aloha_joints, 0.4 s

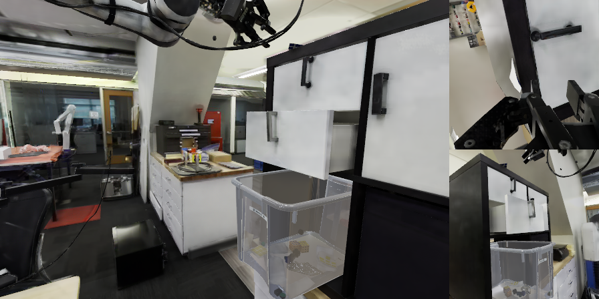R joints -2 -16 6 -108 -9 162 -67, 661 61 771, 93 0 -36, -35 20 -92, 36. Camera 227 -454 542, 49 86 -15, 87 -49 2
[-0.034, -0.274, 0.110, -1.887, -0.161, 2.822, -1.170, 0.41]

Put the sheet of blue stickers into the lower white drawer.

[0.058, -0.092, 0.044, -1.639, -0.046, 2.775, -1.518, 0.41]
